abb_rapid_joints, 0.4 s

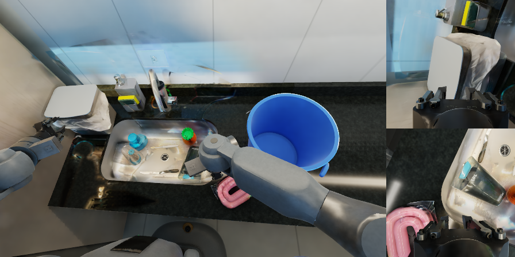R joints -102 -39 73 123 33 -28 -60, 361 -183 66, 8 5 -100, 90 43 10, 26. L joints 51 72 -17 -132 -83 21 -4, 470 388 266, 76 31 -57, -53 -22 -82, 37. Camera 165 -201 842, 45 13 -89, 7 -99 -10
T_ROB_R: MoveAbsJ [-102.5,-38.9,73.4,123.0,32.8,-27.6,-59.8], vmax, fine, tool0;
T_ROB_R: g_MoveTo 25.7;
T_ROB_L: MoveAbsJ [51.2,72.2,-17.2,-132.1,-82.9,20.7,-4.2], vmax, fine, tool0;
T_ROB_L: g_MoveTo 36.7;

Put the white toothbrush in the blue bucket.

T_ROB_R: MoveAbsJ [-108.1,-47.8,76.9,118.9,43.5,-32.1,-48.9], vmax, fine, tool0;
T_ROB_R: g_MoveTo 24.7;
T_ROB_L: g_MoveTo 35.7;
